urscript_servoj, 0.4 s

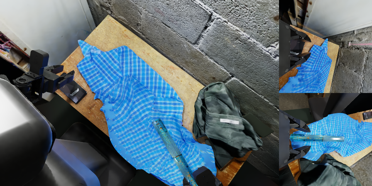R joints 53 -54 -31 -124 1 21 64, 242 -384 82, 13 38 -91, 95 -32 0, 57. L joints 53 3 6 -159 30 57 28, 239 249 103, 64 12 -76, 24 -97 5, 45. Camera 191 -170 947, 19 16 -97, 63 -77 0
servoj([0.9202, -0.9439, -0.5375, -2.1679, 0.0247, 0.3610, 1.1225]) # right
rq_move(100) # right
servoj([0.9276, 0.0607, 0.1077, -2.7746, 0.5290, 0.9973, 0.4914]) # left
rq_move(134) # left

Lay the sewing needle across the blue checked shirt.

servoj([0.9228, -0.9423, -0.5388, -2.1672, 0.0247, 0.3579, 1.1226]) # right
rq_move(99) # right
servoj([0.8857, 0.0248, 0.1891, -2.7117, 0.9146, 1.1363, 0.8709]) # left
rq_move(202) # left
